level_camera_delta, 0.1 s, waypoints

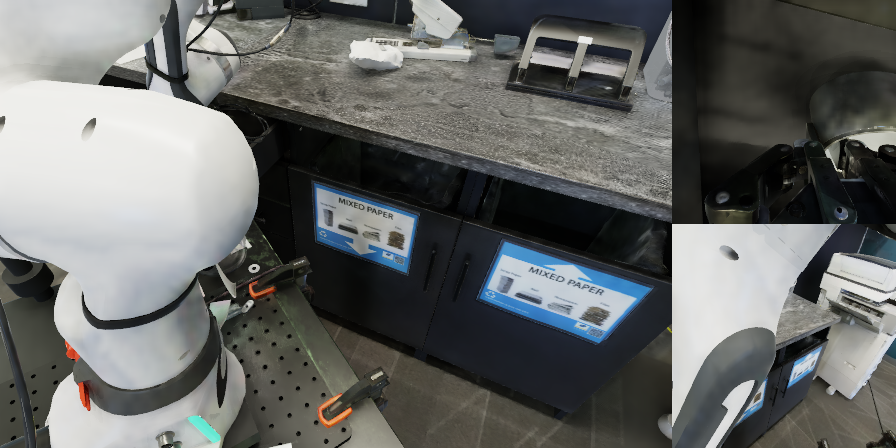R -290 540 843, 7 95 30, -97 0 24, 14. Camera 436, 0 70 71, 100 0 0

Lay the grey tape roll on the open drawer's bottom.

R499494498500501500514
